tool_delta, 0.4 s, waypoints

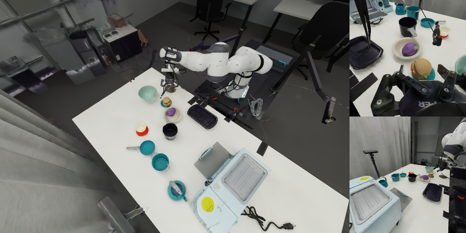R -54 869 783, -5 58 -82, -100 0 5, 88. Camera 990, -1 85 53, 100 1 0

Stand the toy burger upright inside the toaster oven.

R466508485487501509499
